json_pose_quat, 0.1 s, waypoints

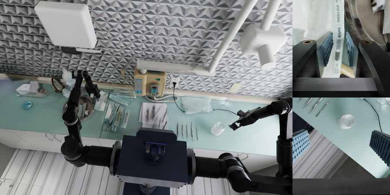R 292 -491 402, 27 -1 -96, 64 -74 19, 84. L 589 543 39, 1 1 -100, 1 100 1, 21. Camera -196 30 1298, 56 4 -83, 10 -100 2
{"right": {"position": [0.292, -0.491, 0.402], "rotation": [0.052, 0.925, 0.354, 0.127], "gripper": 0.084}, "left": {"position": [0.589, 0.543, 0.039], "rotation": [0.004, 0.007, 1.000, 0.003], "gripper": 0.021}}

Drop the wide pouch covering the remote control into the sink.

{"left": {"position": [0.589, 0.543, 0.036], "rotation": [0.004, 0.008, 1.000, 0.002], "gripper": 0.023}}
